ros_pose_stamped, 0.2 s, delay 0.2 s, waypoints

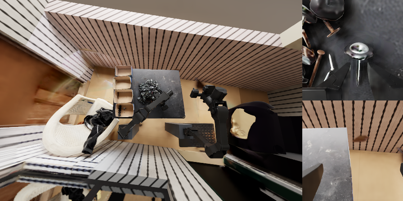R 353 -318 291, 78 -2 -63, -3 -100 0, 86. L 292 -38 18, -3 3 -100, -84 -54 1, 19. Camera 117 91 904, 23 -4 -97, 0 -100 4
right_pose: {position: {x: 0.3530, y: -0.3184, z: 0.2913}, orientation: {x: 0.902, y: -0.013, z: 0.431, w: 0.006}}
right_gripper: {position: 0.0859}
left_pose: {position: {x: 0.2918, y: -0.0385, z: 0.0184}, orientation: {x: -0.876, y: 0.482, z: 0.021, w: 0.006}}
left_gripper: {position: 0.0189}

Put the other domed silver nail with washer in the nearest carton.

right_pose: {position: {x: 0.3529, y: -0.3184, z: 0.2916}, orientation: {x: 0.902, y: -0.013, z: 0.431, w: 0.006}}
left_pose: {position: {x: 0.2914, y: -0.0387, z: 0.0146}, orientation: {x: -0.877, y: 0.481, z: 0.018, w: 0.004}}
left_gripper: {position: 0.0000}
